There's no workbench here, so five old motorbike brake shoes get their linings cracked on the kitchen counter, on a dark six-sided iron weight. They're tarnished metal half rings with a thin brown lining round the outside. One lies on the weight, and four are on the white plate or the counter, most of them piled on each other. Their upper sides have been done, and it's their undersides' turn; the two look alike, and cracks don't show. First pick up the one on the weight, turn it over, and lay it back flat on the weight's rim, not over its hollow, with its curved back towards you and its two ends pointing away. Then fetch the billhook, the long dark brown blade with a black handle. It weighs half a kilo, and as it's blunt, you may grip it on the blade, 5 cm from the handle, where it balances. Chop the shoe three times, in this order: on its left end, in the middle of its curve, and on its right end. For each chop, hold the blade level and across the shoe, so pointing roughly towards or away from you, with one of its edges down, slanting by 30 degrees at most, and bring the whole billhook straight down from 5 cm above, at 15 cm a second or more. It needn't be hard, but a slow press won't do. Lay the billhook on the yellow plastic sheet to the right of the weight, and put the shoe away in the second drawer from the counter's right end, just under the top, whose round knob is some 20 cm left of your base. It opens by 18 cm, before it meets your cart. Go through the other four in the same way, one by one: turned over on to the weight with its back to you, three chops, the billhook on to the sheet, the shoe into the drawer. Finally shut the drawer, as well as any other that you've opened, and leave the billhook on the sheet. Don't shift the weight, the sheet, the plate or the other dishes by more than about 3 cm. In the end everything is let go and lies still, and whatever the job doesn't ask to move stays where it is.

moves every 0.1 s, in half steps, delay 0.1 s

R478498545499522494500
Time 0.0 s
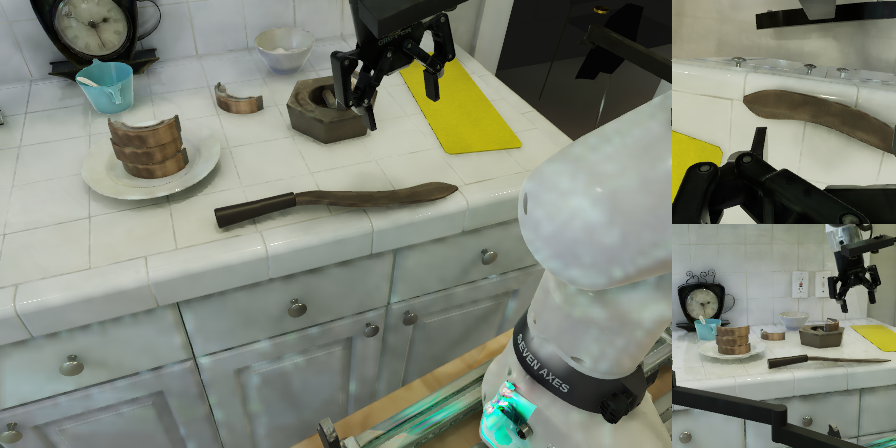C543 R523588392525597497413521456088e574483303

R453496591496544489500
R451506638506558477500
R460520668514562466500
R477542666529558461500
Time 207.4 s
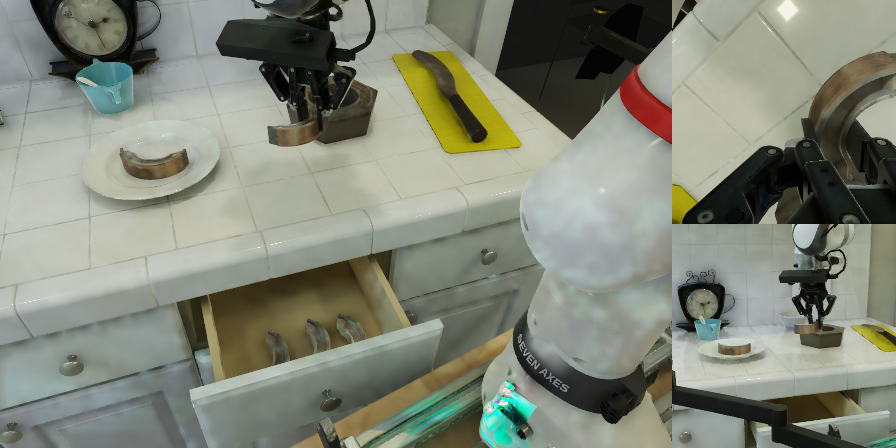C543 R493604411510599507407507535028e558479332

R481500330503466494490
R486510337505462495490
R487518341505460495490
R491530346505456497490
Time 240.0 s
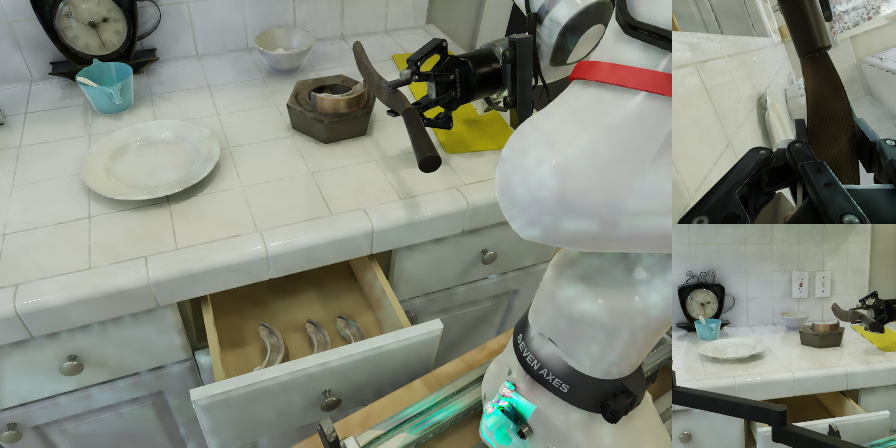C543 R520596419409507459480406528037e568496379

R473436501463512433490
R495504505470514418490
R518550515477516411490
R558582537495518414490
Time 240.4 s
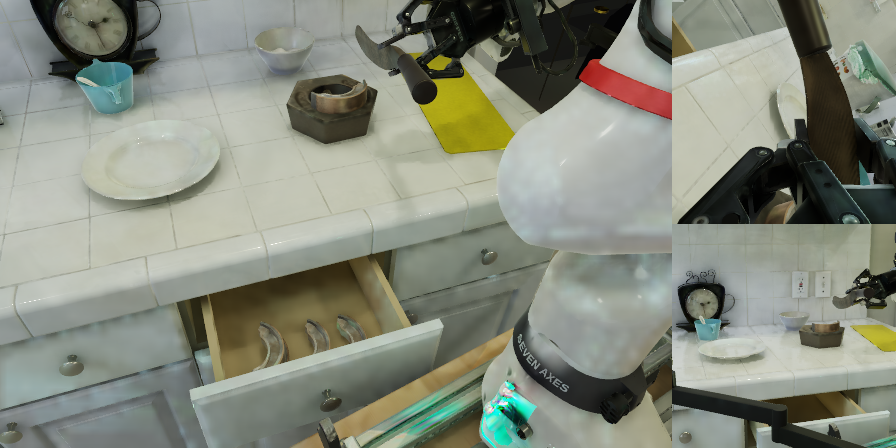C543 R519584424415531458452423541037e567486362

R590594554508516418490
R611594574519512426490
R620590588524508433490
R617580610528502432490
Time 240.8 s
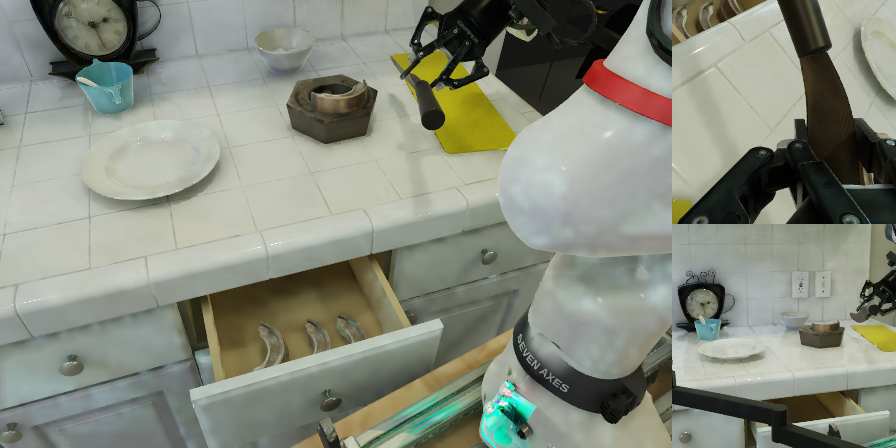C543 R532598430433564463426446541037e565485359

R614576628529496430490
R596566647527486426490
R578556658526480421490
R551542670524472421490
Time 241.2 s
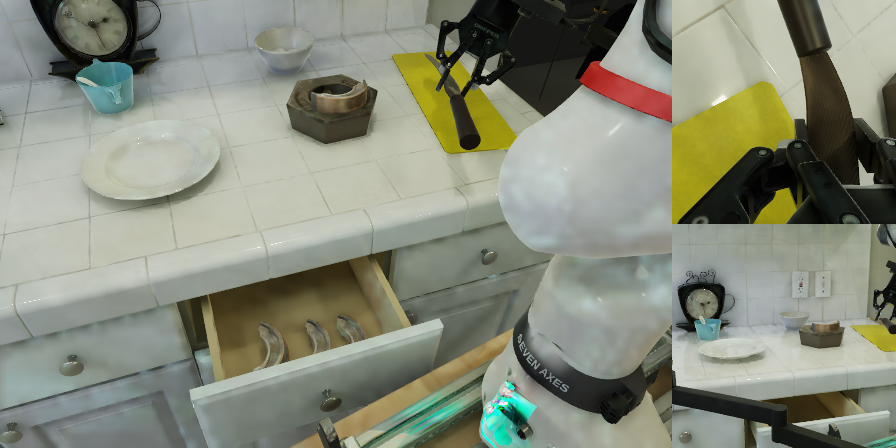C543 R550608446462588471409471530037e564487363

R532532676522468421490
R516544661518470432490
R511562646514474442490
R508568603511484463490
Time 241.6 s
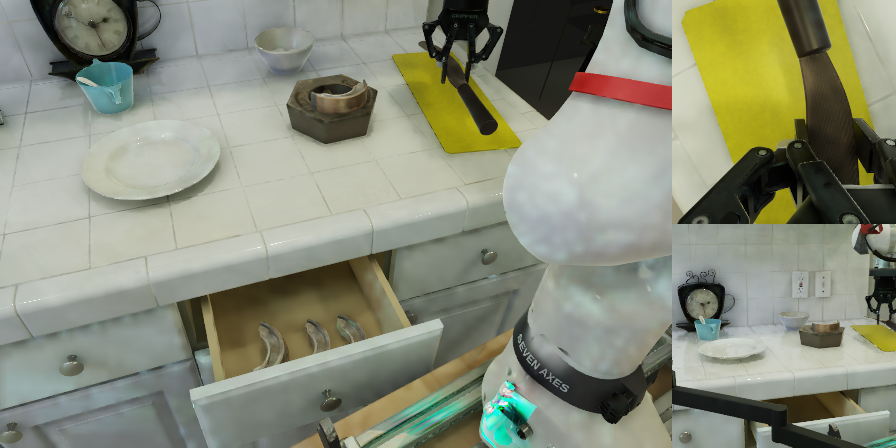C543 R556613466503597476401506512037e557493374

R510566571508492479490
R510550546508498489490
R510532534509500494490
R505512527509500495490
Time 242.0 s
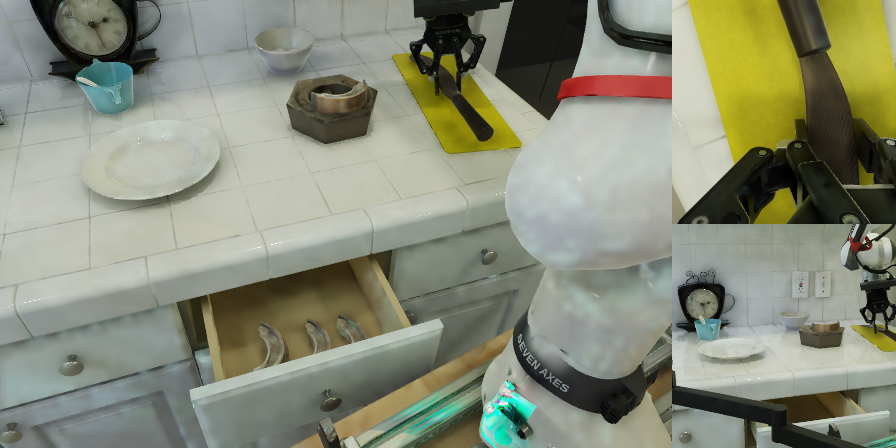C543 R556623473515596477402517507037e552501383

R500504522509500497490
R498500522509500497490
R498500520509500497490
R498500520509500497490
R498500520509500497490
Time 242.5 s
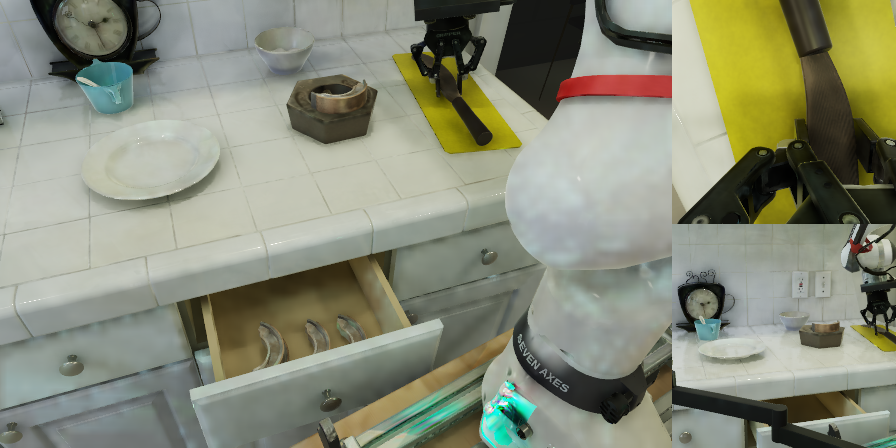C543 R557624474515596477402517507037e552502384

R497502516507500497490
R498502510
R499502506
R499504504
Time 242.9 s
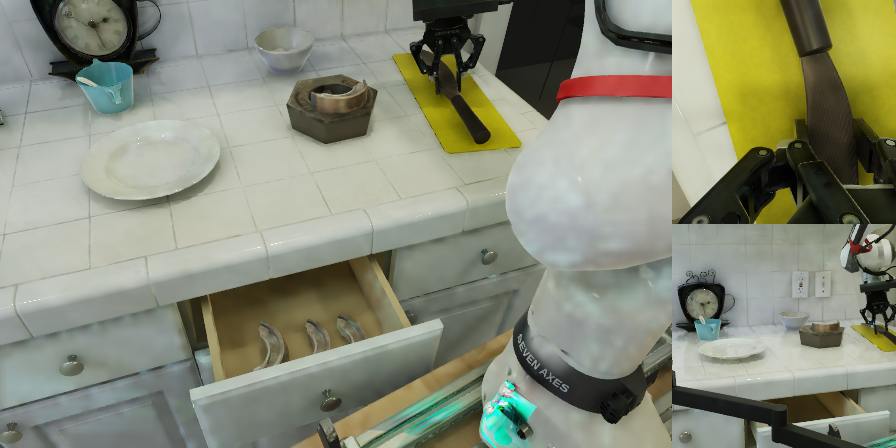C543 R557623476516597480402518507037e552502384

hold
hold
hold
hold
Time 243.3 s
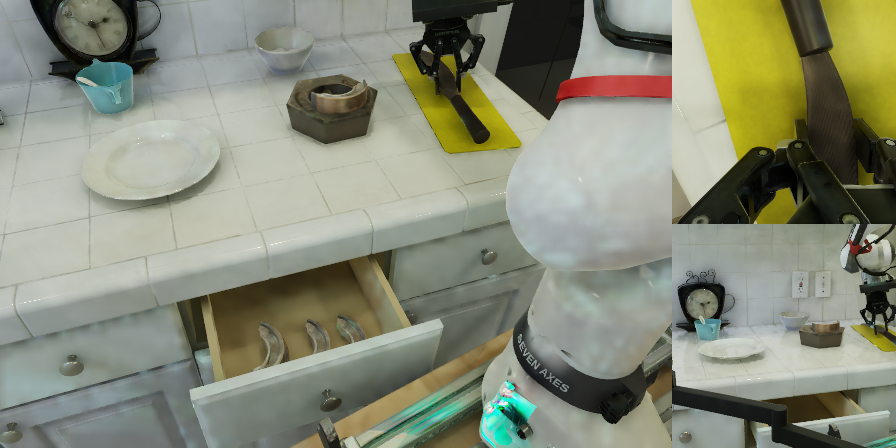C543 R557624476517597480402519507037e552502384

hold
hold
R498502500500500500523
R498504500500500500523
R498502500500500500523
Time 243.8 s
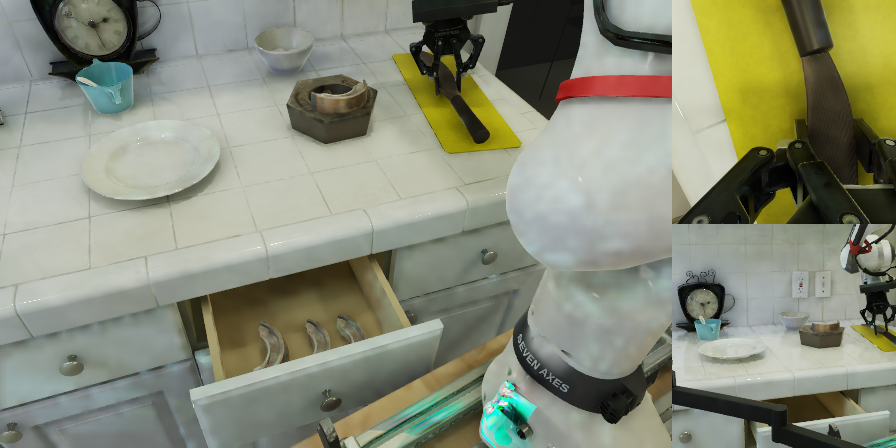C543 R557624477517597481402519508040e552502384

R499502496498500502517
R492472488503502505500
R483442483507504505495
R445442464527514517495
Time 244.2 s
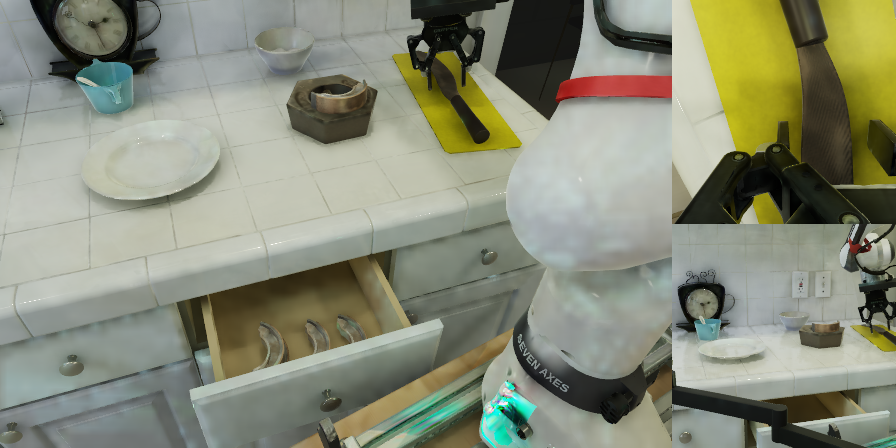C543 R556622479516597483402518508059e552501382

R411452442546522528500
R392452408557530536500
R389442381560534539500
R397420360549540533500
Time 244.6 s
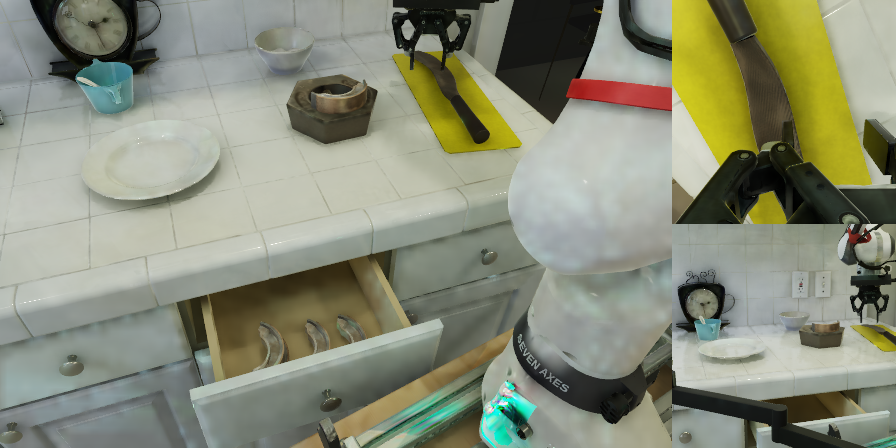C543 R544614480505600507402504522055e553492371

R404402351540546527500
R403406347518550515500
R399420348499552506500
R396460356480550497500
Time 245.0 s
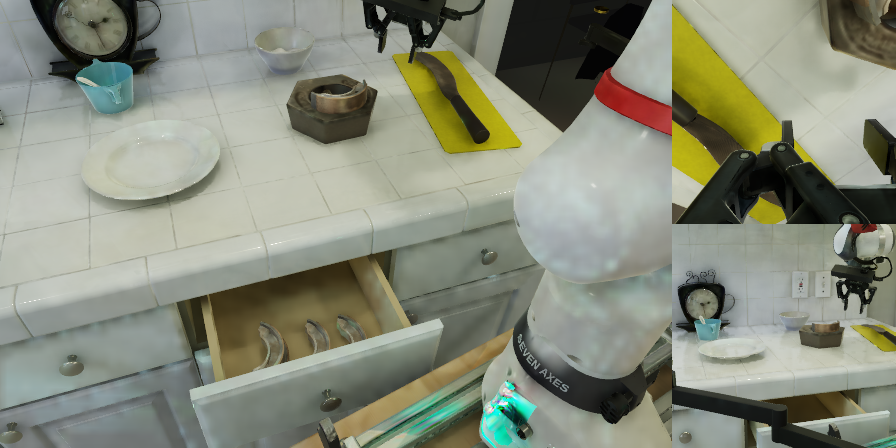C543 R526600466498596527411486543055e558482351

R395494368466548488500
R432540405470534487500
R463570445478522488500
R496566477485512491500
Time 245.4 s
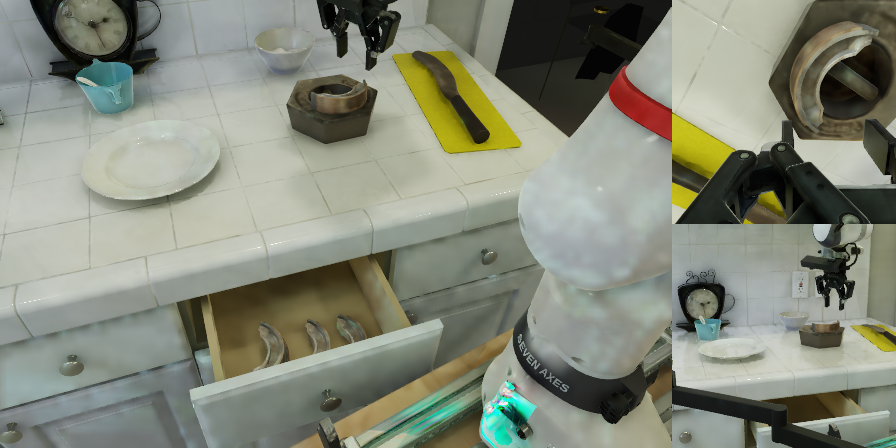C543 R509597448504599516422494562055e558480343

R512552490489506492500
R513530496493502495500
R511514498
R511510496
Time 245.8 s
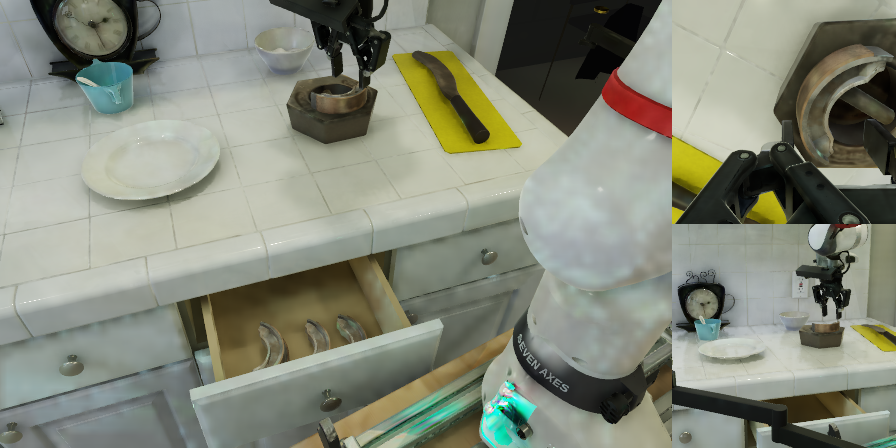C543 R508603446507599512424498565055e555481347

R513510496
R511510494
R509508494
R505504495
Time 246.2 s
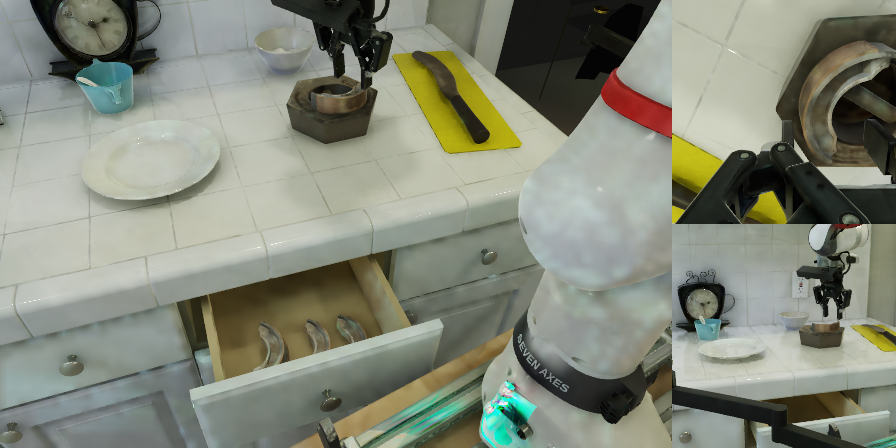C543 R509603446508599511424498565055e555481347

R501502496
hold
hold
hold
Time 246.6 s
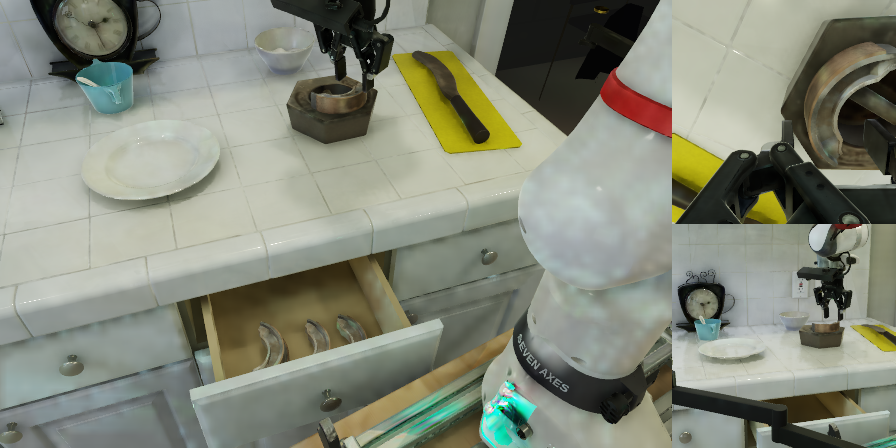C543 R510604446509599510424500565055e555482347

hold
hold
R500528500494498501500
R500558500489494502500
R498556502489496502500
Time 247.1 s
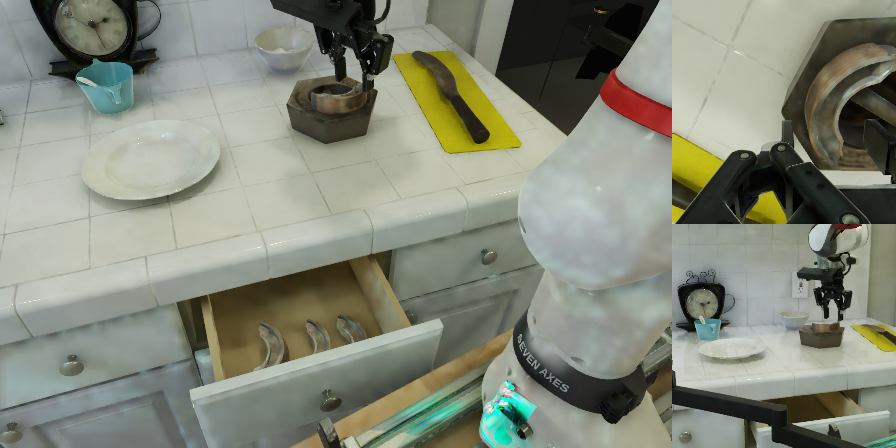C543 R510604445509599510424500565055e555482348

R493542503493498503500
R488522508
R486508508501500506500
R487502506501500506460
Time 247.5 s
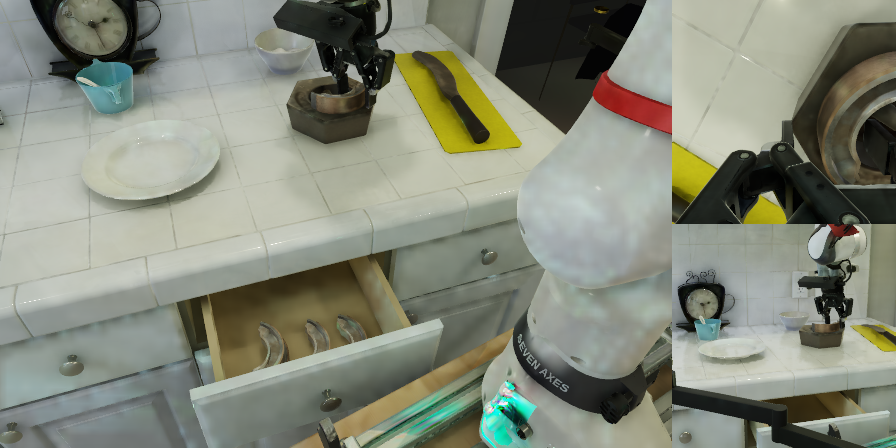C543 R511611445511599505423505564055e552483352

R487502504501500506460
R491502503501500506460
R494504501501500504460
R498504500500500502468
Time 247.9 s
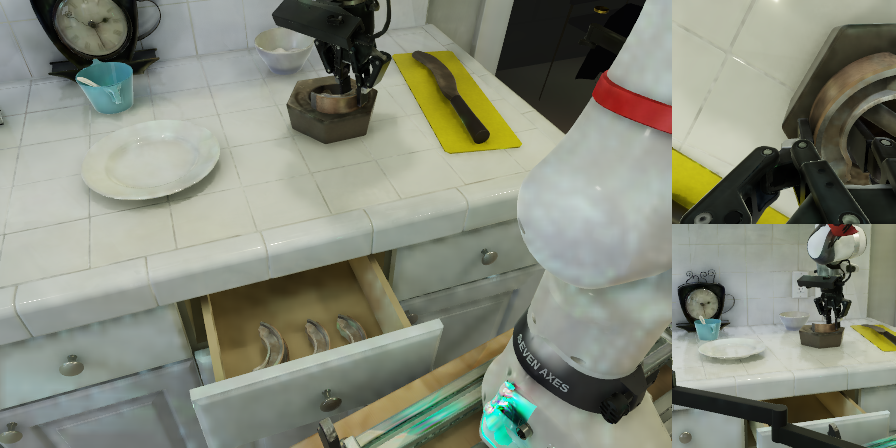C543 R510611446508599506423503564030e552483353

R501504496500500500472
R501504496500500500473
R501504496500500500473
R501504496
R501504496
R501504496
R501504496
R499472494
R498440489500498500490
R479426448499480494490
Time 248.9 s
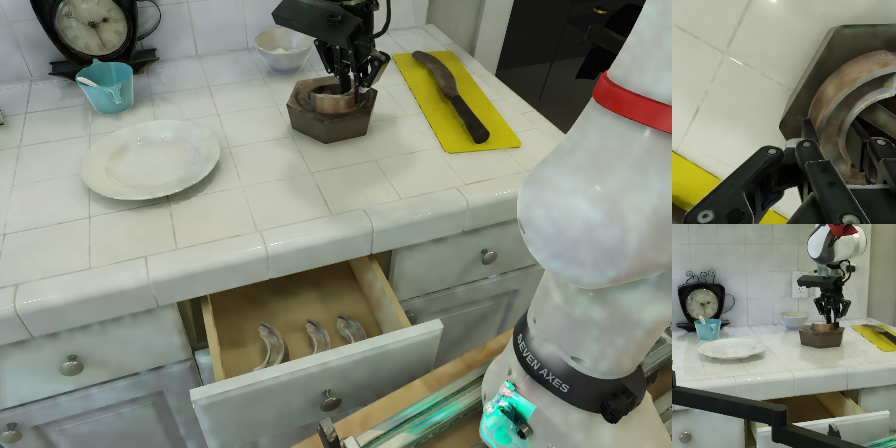C543 R510611446508600506423502564027e552483352

R462414404498464487490
R454428360499454484490
R461448333500450480490
R483476320502452480490
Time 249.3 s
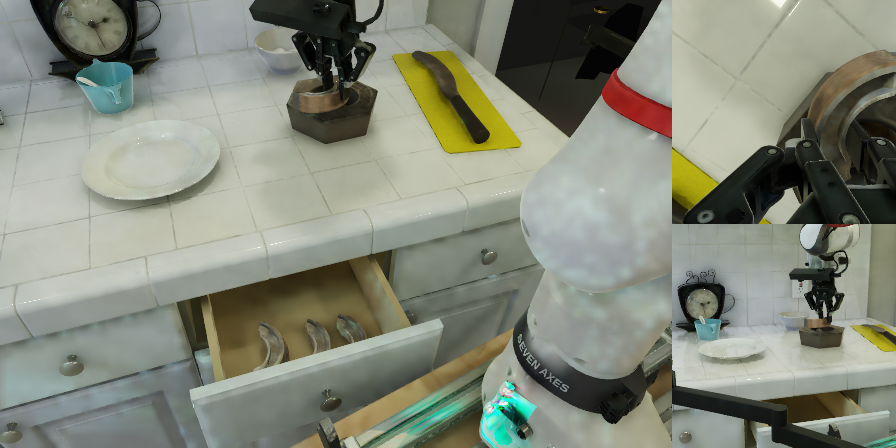C543 R501604434510599505413506550027e554481345

R501492321503454480490
R514506328505458483490
R519512333505460483490
R522518339507464485490
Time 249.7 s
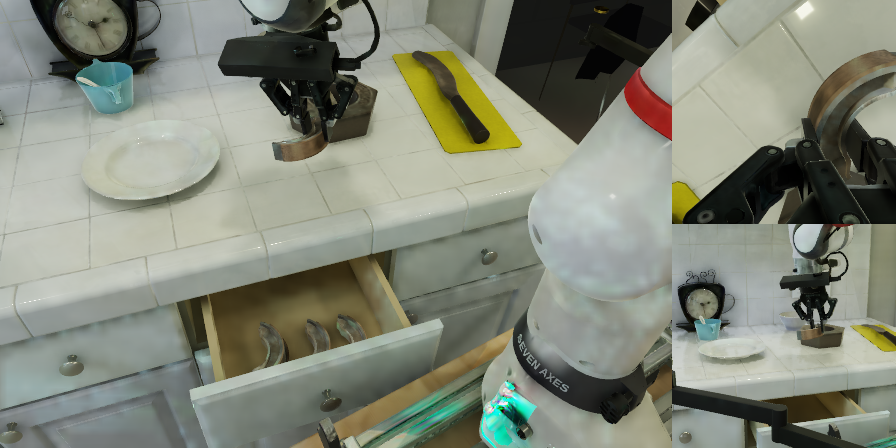C543 R496607407516599506405514528027e558479332

R522524343508466487490
R521530347510468490490
R521534349510472492490
R519538349509476494490
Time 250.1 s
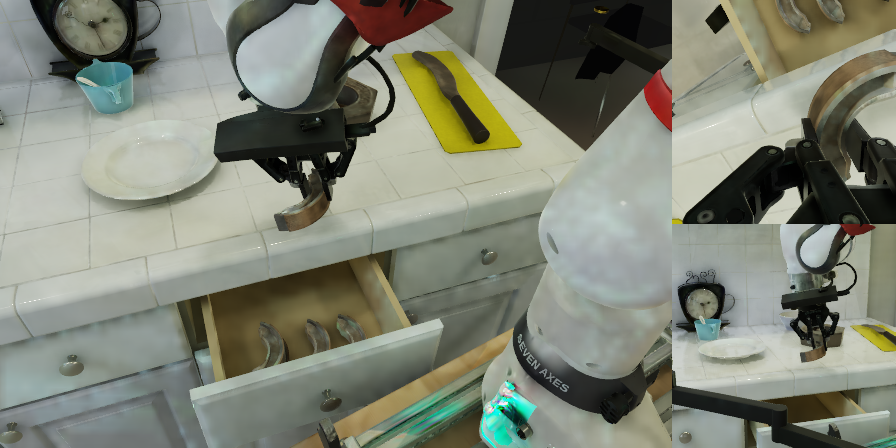C543 R497614382522597509403521508027e563479324

R516538351509476495490
R513520401509486497490
R511502451508494499490
R505486493508500501490
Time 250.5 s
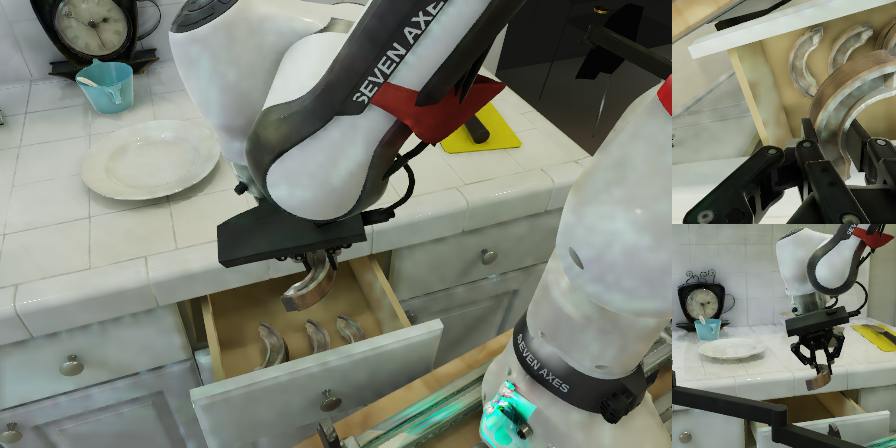C543 R499622361524596512403525496027e565479319

R500482510508504503490
R498480512508504503490
R500482510508504503490
R500482510506504503490
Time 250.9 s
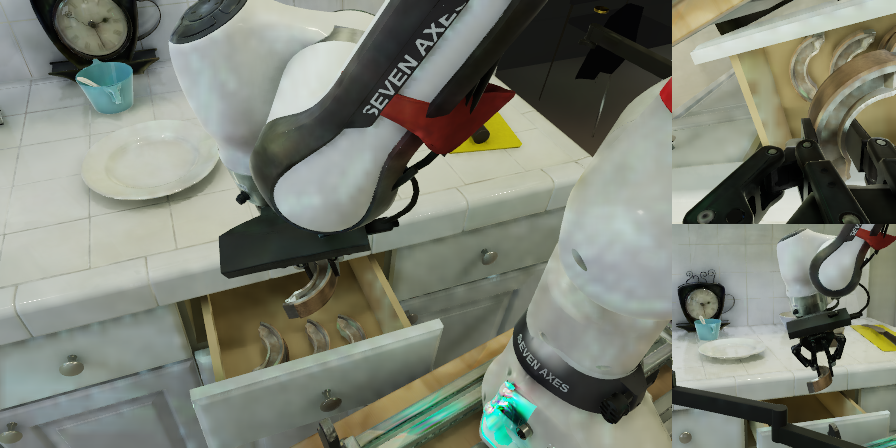C543 R499622359524596514403525496027e566479318

R503488507
R505492505
R508498501
R506500501
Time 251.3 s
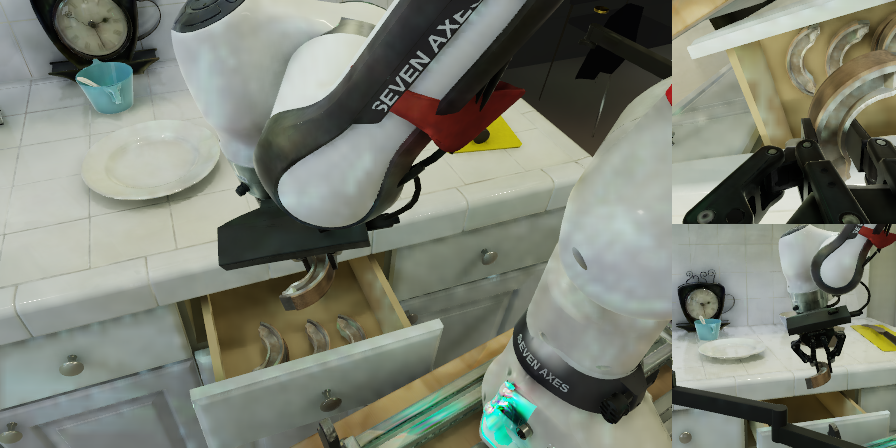C543 R499620360522596515403523497027e568479316

hold
hold
hold
hold
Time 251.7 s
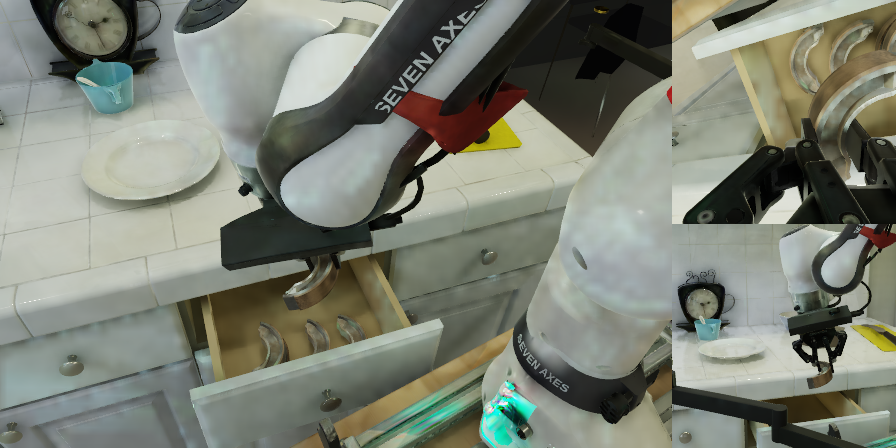C543 R499620360523596515403524498027e568479316

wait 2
R496536501
R495572503
R493604505
R494630501
R491640494494500499490
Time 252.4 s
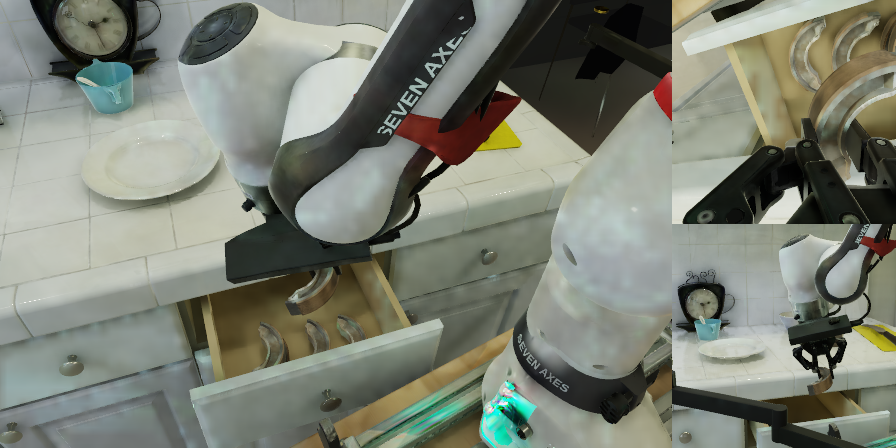C543 R500627362524595519403524498027e561479321

R488644490492500501490
R480644488489502502490
R475642490487502502490
R475622492487504502490
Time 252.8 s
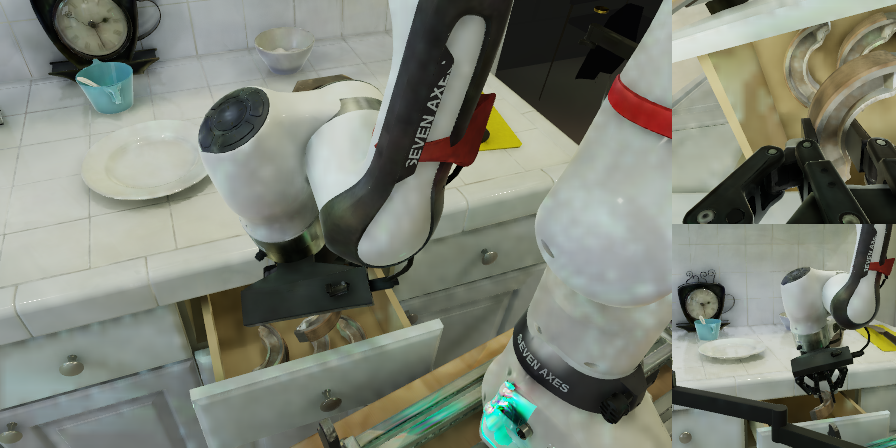C543 R501644364524595521403525497027e544482339

R477600494487504502490
R479574492489502502490
R481552491493500503490
R484534487
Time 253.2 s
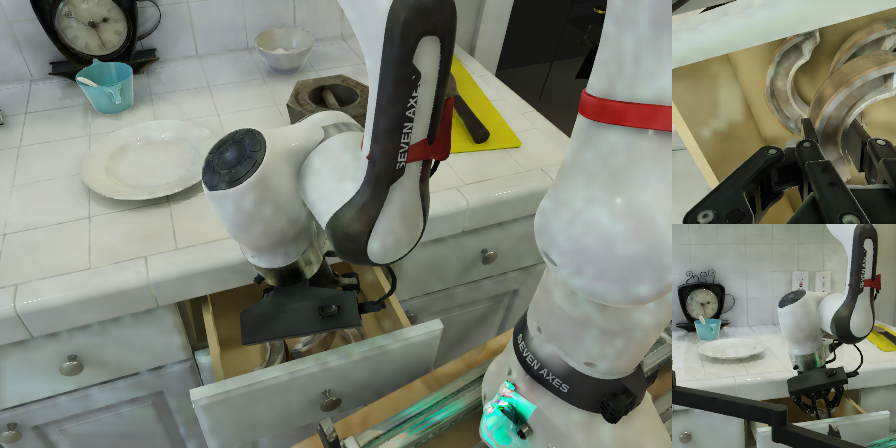C543 R500656365525595517403526498027e533490354

R488522486
R491516484
R495514485
R494514487
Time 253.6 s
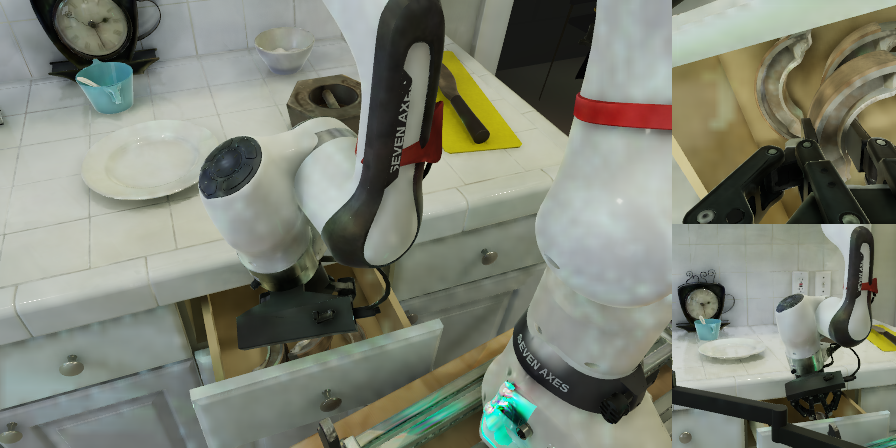C543 R499658365525595517403526498027e530492356

R496514487
R496512487
R497508491
R499506496
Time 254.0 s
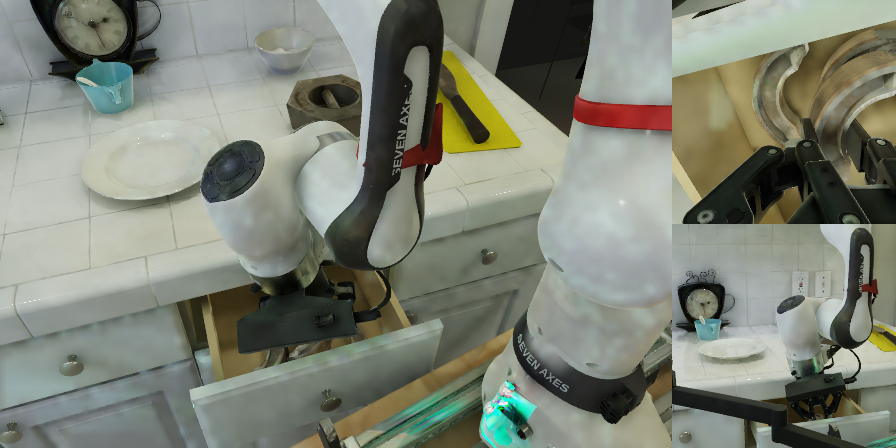C543 R498659364524596517403525497027e530492356

hold
hold
hold
hold
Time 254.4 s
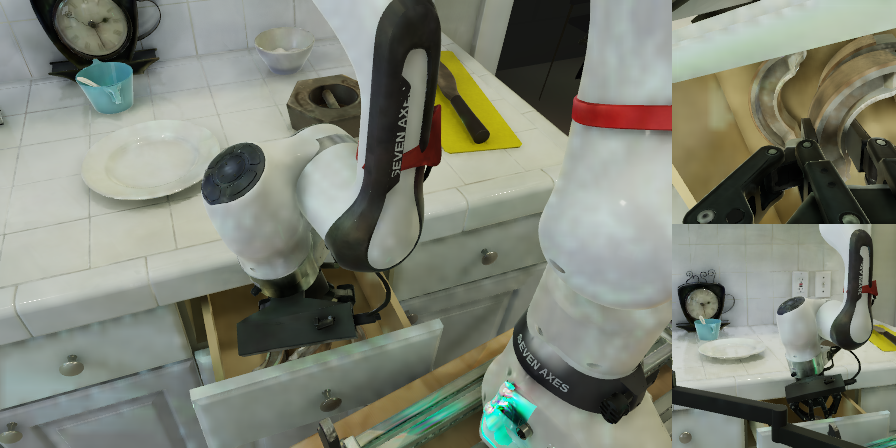C543 R498660363524596516403524497027e529493357

hold
R500498500500500500514
R500500500500500500513
R500498500500500500513
R500498500500500500506
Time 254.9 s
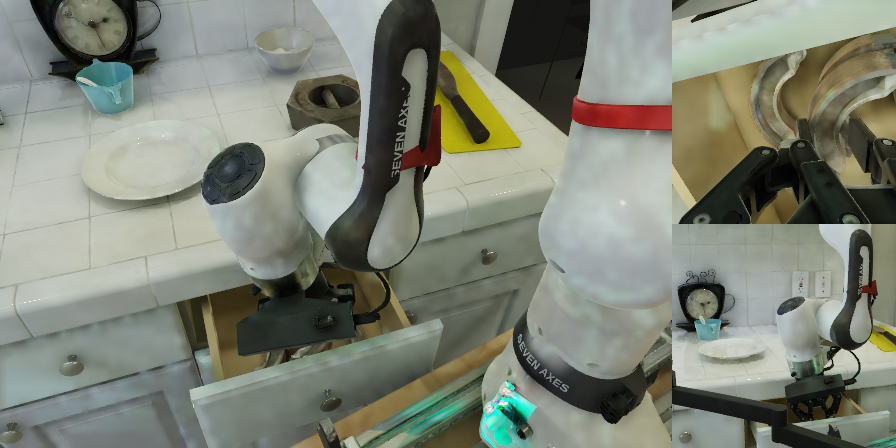C543 R498660363524596516403524497037e529493357

R503466494
R504432491
R507384483
R517346485504496499500
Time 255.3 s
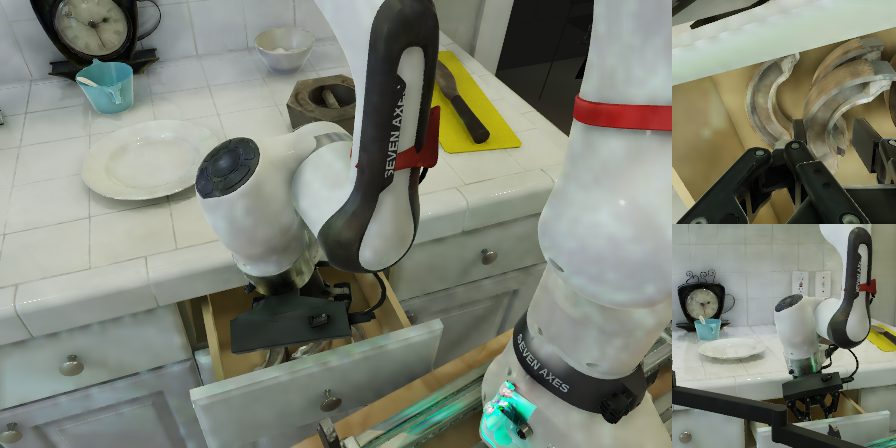C543 R496657361523596513403524498040e531491353

R524338466525484496500
R528346444546470494500
R514388409544466494500
R494424387532466493500
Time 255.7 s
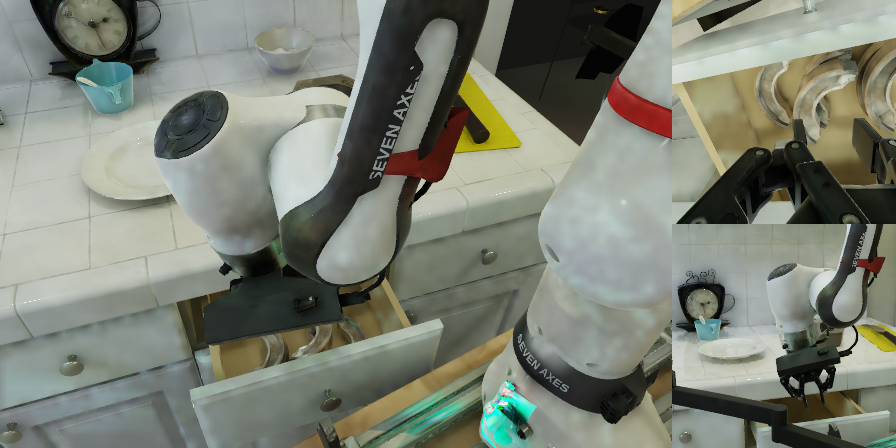C543 R492638353522595522403524492040e545481333

R468470381501478496500
R448504381474486495500
R441540386475486494500
R436568381483478493500
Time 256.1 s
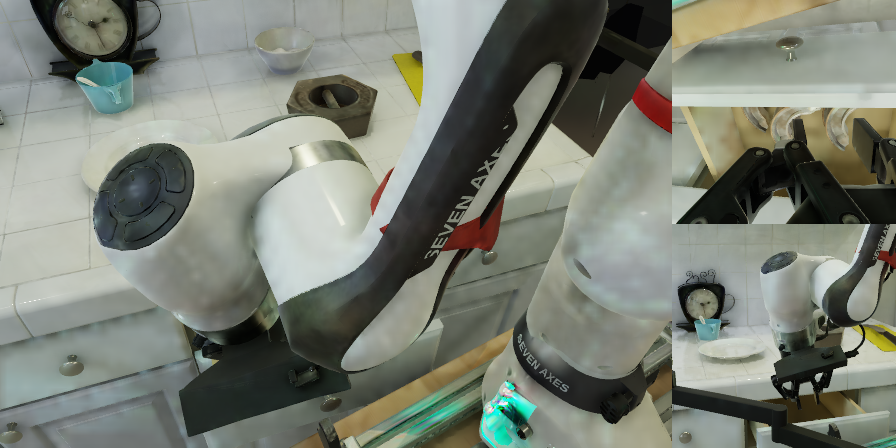C543 R488632337517594531405524481040e553480321

R458600405495478493500
R478622427501482492500
R500628465499492492500
R511626496497498491500
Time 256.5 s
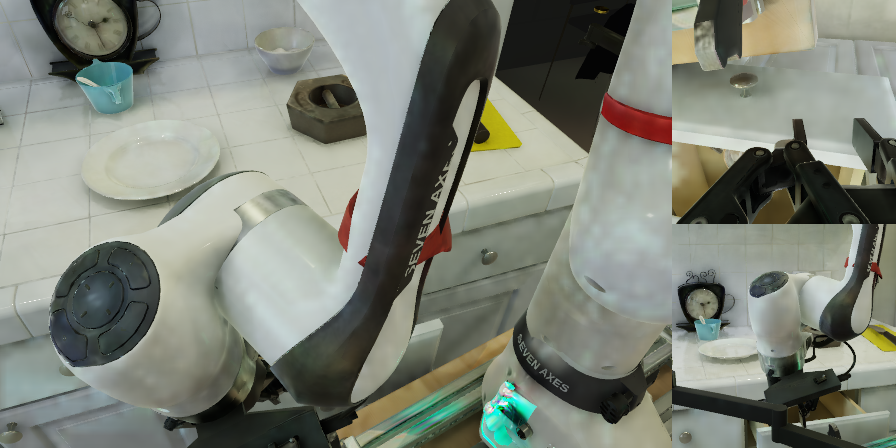C543 R480643324512594532408523468040e534485332

R502590521497502491500
R492556531497504495500
R483526529
R481510527
